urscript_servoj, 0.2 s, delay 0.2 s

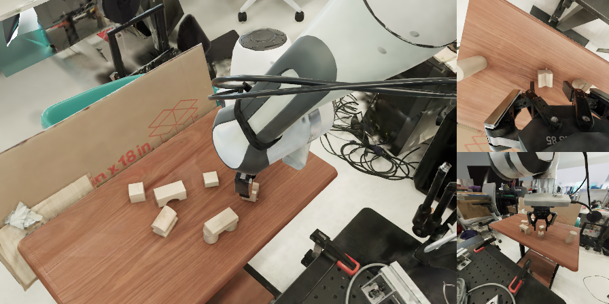R joints -8 19 -1 -134 -1 155 -38, 516 -75 51, 2 0 -100, -50 86 -1, 57. Camera 161 310 736, 49 -45 -75, -68 -73 0
servoj([-0.1383, 0.3268, -0.0117, -2.3441, -0.0137, 2.7132, -0.6644])
rq_move(89)

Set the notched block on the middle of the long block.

servoj([-0.1527, 0.3274, -0.0076, -2.3249, -0.0133, 2.6676, -0.7042])
rq_move(86)
